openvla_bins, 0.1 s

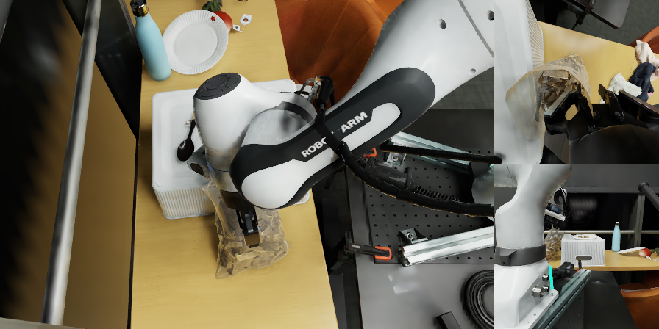R 7 138 738, 14 72 68, 18 65 -74, 49. Camera 879, -1 -46 -89

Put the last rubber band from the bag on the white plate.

128 128 128 128 128 128 139
